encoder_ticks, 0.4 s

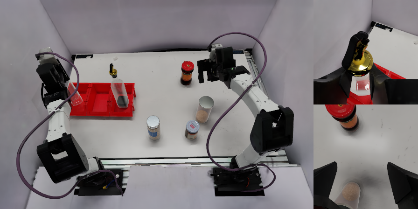R joints 12 90 76 -27 -1 0, 426 -209 195, 73 17 -66, 22 -97 0, 86. L joints 22 75 59 4 -3 -1, 401 479 284, 88 42 -20, 43 -90 0, 28. Camera -199 17 952, 53 3 -85, -1 -100 -4
2184,3075,2916,1743,2038,2051,86,2301,2902,2722,2097,2012,2041,28

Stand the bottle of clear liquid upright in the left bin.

2184,3075,2916,1743,2038,2051,86,2306,2926,2621,2235,2047,2050,0
